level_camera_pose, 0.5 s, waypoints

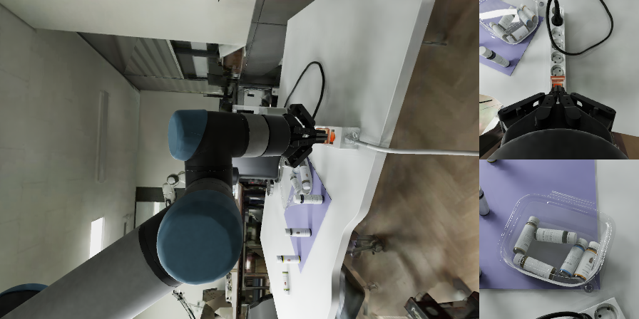R -403 207 253, -34 91 25, 58 0 82, 1. Camera 283, -90 9 43, 10 99 0
R399552313466591525558500582001

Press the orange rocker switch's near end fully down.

R398556314466591524557500582000
